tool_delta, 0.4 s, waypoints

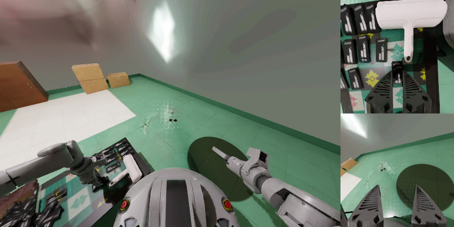R 307 510 302, 2 62 78, 86 39 -33, 119. L -442 695 232, -1 100 1, 62 2 -79, 32. Base. Camera 733, 0 59 81, 100 0 0

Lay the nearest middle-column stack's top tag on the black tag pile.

R500500500 L509501506500501500495 B500500500
